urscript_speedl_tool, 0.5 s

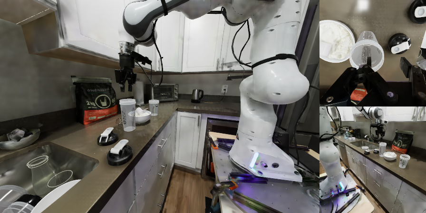R -177 38 535, -10 99 1, -34 -2 -94, 58. Camera 284, 0 23 97, 100 -1 0

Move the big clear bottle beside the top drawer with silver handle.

speedl(in_tool([-0.027, 0.011, 0.023, 0.00, 0.08, -0.01]), a=5)
rq_move(88)
